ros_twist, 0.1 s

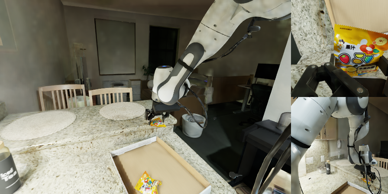R 619 -100 174, 18 -7 -98, 32 95 -1, 81. Camera 101 361 555, 77 -56 -30, -58 -81 2

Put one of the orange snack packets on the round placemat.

twist: {linear: {x: 0.238, y: -0.088, z: 0.011}, angular: {x: 0.00, y: 0.00, z: 0.00}}
gripper: {position: 0.081}
